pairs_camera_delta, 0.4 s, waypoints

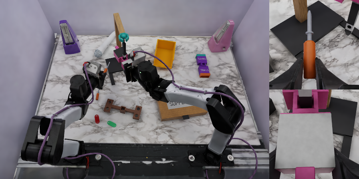R -23 -103 936, -49 -59 64, 86 -43 27, 50. L -152 -80 948, 43 -72 55, 90 39 -21, 13. Camera 936, 1 -50 -87

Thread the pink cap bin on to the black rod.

R: position x=+1 y=-7 z=-7 rotation rx=-1.1 ry=-0.2 rz=-0.5 grip=-12 | L: position x=+0 y=+0 z=+0 grip=-12
